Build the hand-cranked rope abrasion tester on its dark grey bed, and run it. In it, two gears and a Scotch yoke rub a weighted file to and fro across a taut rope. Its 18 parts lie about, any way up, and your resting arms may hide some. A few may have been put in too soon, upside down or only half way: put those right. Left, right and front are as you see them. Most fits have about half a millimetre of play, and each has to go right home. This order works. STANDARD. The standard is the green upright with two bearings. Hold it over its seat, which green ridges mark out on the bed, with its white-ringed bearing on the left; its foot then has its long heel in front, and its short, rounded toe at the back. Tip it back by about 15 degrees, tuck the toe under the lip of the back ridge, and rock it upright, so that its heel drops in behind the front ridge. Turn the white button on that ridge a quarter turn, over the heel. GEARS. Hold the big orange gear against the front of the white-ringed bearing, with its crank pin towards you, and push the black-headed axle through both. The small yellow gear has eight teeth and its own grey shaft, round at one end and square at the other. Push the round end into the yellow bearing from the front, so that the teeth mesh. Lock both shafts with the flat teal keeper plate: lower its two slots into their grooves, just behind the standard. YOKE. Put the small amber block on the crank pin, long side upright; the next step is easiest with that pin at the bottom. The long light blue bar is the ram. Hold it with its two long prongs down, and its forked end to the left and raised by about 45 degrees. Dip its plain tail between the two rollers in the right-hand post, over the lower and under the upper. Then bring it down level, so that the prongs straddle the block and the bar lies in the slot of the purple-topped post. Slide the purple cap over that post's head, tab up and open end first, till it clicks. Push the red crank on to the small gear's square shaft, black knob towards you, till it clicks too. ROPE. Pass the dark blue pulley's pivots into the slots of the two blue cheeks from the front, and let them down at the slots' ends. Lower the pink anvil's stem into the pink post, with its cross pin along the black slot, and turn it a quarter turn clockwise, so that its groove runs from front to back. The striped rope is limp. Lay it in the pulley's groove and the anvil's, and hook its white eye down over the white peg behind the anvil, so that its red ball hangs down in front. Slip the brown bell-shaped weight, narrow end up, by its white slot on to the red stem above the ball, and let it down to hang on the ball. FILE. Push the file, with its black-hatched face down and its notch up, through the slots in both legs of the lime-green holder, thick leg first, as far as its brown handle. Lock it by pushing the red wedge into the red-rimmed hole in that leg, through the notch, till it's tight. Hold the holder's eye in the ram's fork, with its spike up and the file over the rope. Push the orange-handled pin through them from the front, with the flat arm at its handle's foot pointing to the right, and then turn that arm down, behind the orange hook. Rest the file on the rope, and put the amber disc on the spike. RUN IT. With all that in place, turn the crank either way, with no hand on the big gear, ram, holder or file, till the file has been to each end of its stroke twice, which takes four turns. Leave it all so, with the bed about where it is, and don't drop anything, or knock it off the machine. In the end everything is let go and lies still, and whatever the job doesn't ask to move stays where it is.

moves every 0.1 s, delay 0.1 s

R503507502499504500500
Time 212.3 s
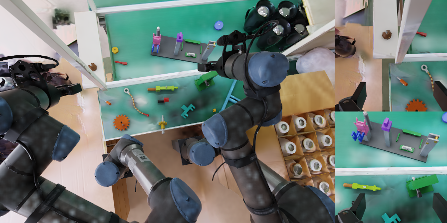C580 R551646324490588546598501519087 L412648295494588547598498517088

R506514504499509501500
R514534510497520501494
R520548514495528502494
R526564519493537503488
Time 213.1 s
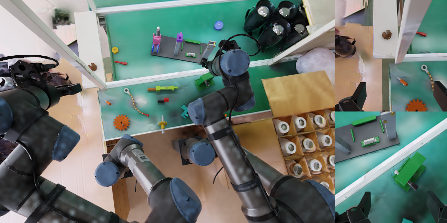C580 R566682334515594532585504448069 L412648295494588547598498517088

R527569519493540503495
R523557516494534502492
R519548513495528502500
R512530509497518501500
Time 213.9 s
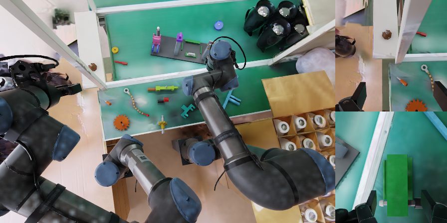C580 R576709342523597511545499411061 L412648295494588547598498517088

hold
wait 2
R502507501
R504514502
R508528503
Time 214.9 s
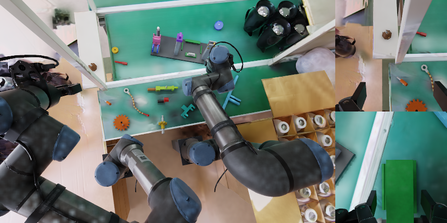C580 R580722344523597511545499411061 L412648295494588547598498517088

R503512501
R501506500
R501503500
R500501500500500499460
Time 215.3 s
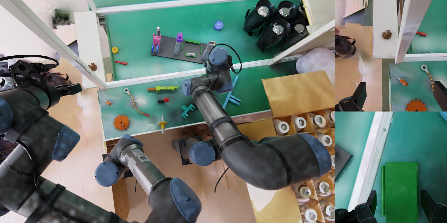C580 R580725344523597511545499411061 L412648295494588547598498517088

R500500500500500499460
R500500500500500499460
R501500499500500500460
R500500499500500500463
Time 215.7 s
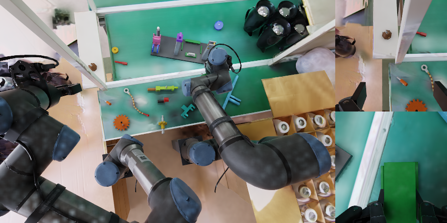C580 R580725344524596511545499411037 L412648295494588547598498517088

R500500499500500500463
R500500500500500500463
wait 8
R500493500 L500499500
R500486500 L501498500
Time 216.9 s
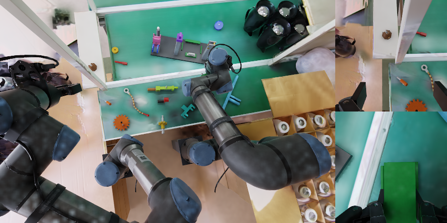C580 R581725344524596511545499411037 L412648295494588547598498517088

R498471504500501500490 L501498500
R495462508500503501490
R486460522499509502490
R478465533498514502490
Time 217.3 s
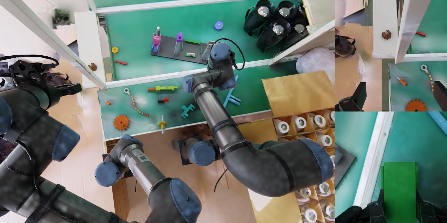C580 R579714346524597509542498409037 L412648295494588547598497517088

R468467548496520503490
R464466553495523503490
R464468552495523503490
R467473546495521501490
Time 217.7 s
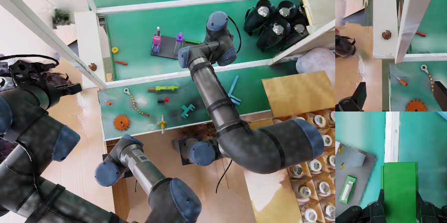C580 R567702364521598497516493402037 L412648295494588547598498517088

R474486548496516500490
R479496554496513499490
R488512563497509499490
R492520569497507498490
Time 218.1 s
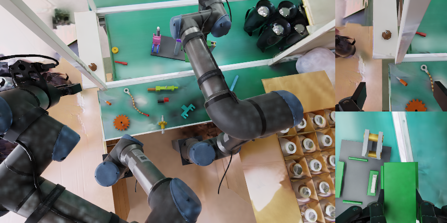C580 R559699382521597488498488401037 L412648295494588547598498517088

R498528567496506497490
R501530561495506497490
R506530543494506497490
R508529531494505497490
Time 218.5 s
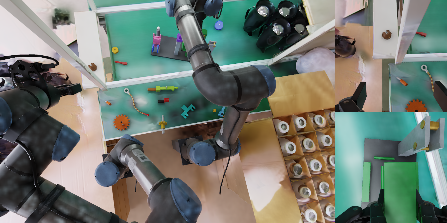C580 R558710404523595481491482402037 L412648295494588547598498517088

R507522514496503498490
R505516506
R502508500
R501503500
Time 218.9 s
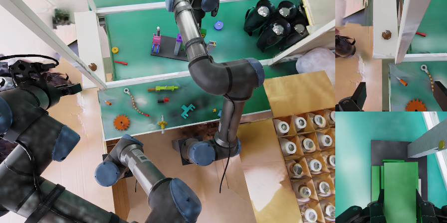C580 R560717407524594476488479403037 L412648295494588547598498517088

R500498501
R500498501
R500498501
R500498501
R500498501
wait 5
R500503500
R501505500
R501509500500501500490
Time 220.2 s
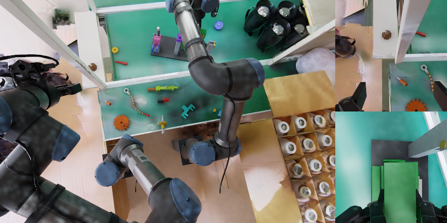C580 R560717408524594477488479403037 L412648295494588547598498517088

R502511499
R501511499
R500512498
R500512499501501500490
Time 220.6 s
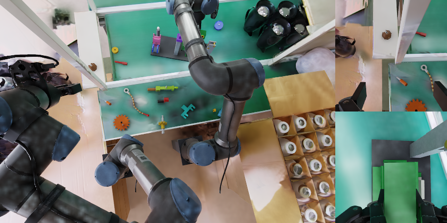C580 R561719408524594477487480403037 L412648295494588547598498517088

R500512500502501499490
R500508503504500499490
R500503503504500499490
R500502502505500500490
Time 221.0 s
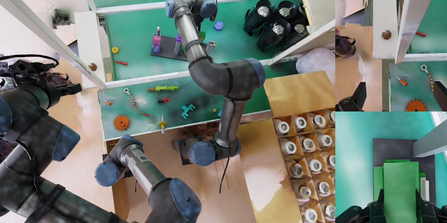C580 R561722408524595481487484402037 L412648295494588547598498517088

R499501499505500499490
R499501496505500499490
R499501496505500499490
R499501496505500500490
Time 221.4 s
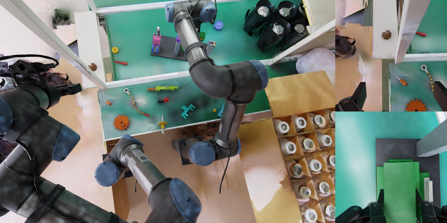C580 R561723408525596487486490401037 L412648295494588547598498517088

R499502496505500499490
R499502496505500499490
R499502496505500499490
R499501497504500499490
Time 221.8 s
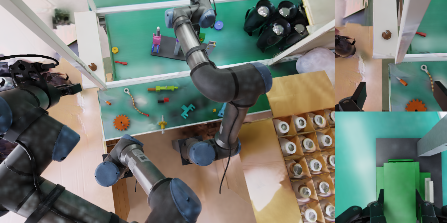C580 R561723406526596493487496401037 L412648295494588547598498517088

R499501497503500499490
R499501498503500499490
hold
hold
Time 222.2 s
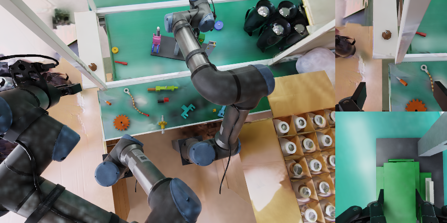C580 R560723405526596496487500401037 L412648295494588547598498517088

hold
hold
R500501500500500500518
R500501500500500500518
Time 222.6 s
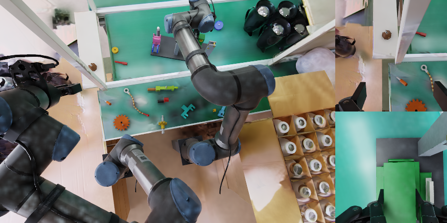C580 R560723405527596496487500401037 L412648295494588547598498517088

R500501500500500500518
R500501499499500500514
hold
hold
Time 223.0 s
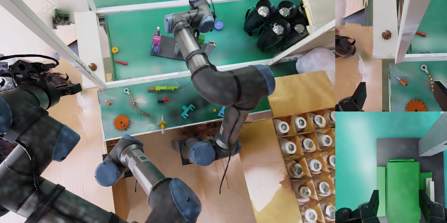C580 R560723405527596496487500401055 L412648295494588547598498517088

R500502499
hold
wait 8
R498493501 L499499500
R496486501
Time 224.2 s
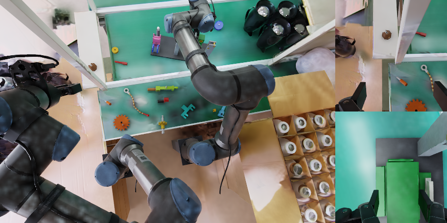C580 R560723405527596496487499401055 L412648295494588547598498517088

R493472501501498500500
R490463499501497500500
R493469495502489498500
R498481490502482496500
